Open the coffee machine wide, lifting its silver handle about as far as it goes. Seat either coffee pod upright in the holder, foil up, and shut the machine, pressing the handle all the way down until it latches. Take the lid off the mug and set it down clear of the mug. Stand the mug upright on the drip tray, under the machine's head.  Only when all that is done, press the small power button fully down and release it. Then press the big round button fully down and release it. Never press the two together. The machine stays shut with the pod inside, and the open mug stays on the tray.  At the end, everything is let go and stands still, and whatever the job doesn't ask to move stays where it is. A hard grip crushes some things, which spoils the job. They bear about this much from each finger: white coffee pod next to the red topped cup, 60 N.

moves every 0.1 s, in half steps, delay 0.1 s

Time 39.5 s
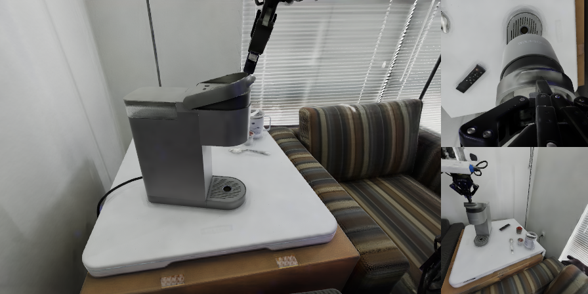C531 R514525364474596503487500401000e617424289

R529566492
R527570493500500494500
R527572493500500494500
R525576493498500494500
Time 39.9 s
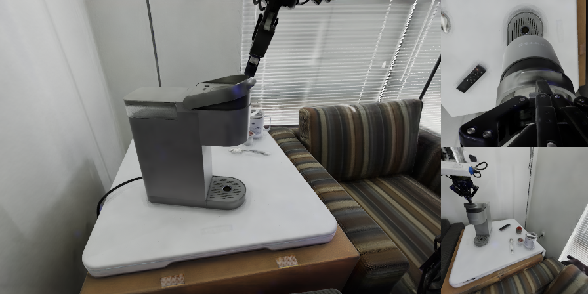C531 R515526364473596504487500401000e618424289

R525578493498500494500
R523578494498500492500
R521578494498500492500
R519574493498500494500
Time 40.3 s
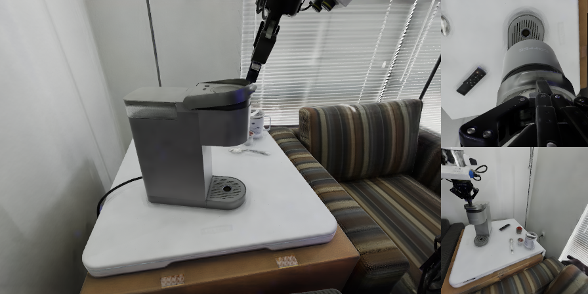C531 R516530364474597504487500401000e617424290

R515560494
R512540493
R512540493
R512540493
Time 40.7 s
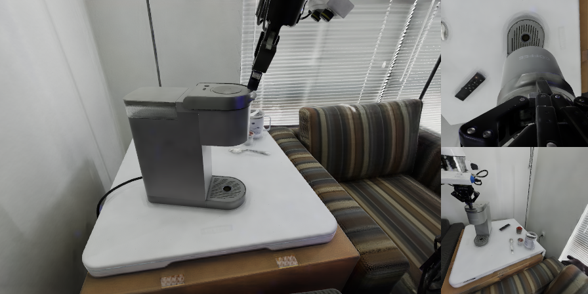C531 R516533364475597503487500401000e616424291

R512540493
R512540493
R512540493
R512540493
R521518492
R529496492
R542488510501496496500
R556480524503492495500
R570480544504486493500
R578482558506482492500
R577484564506482490500
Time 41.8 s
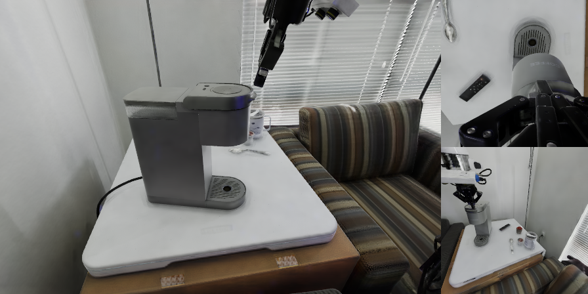C531 R523532371476597504492502400000e618424292

R574488569508480490500
R571490570508480490500
R569494573508478490500
R554498556506482490500
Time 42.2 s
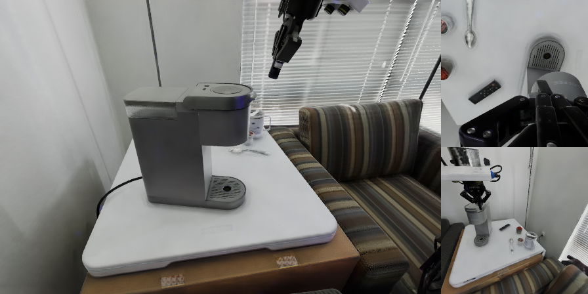C531 R532530382477597506501506400000e619424294

R550504561505482488500
R547510566507482488500
R550514578509480487500
R542512563507484488500
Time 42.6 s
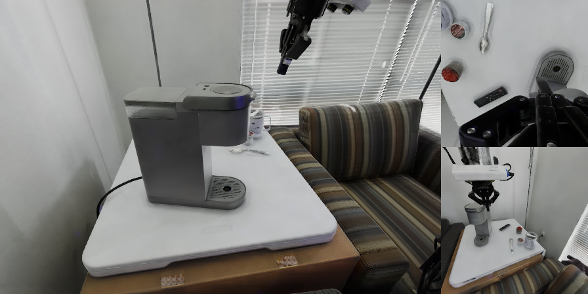C531 R539531392479597507510510401000e619426297

R537520569505482488514
R532524572505480488500
R532530582507478488500
R527526569505484488493
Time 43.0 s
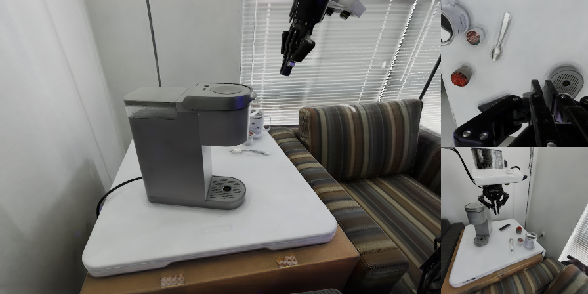C531 R543534402480598509519513403015e617429302

R521534571505484488494
R513538573505482488500
R509544580507480488500
R508538568506484490500
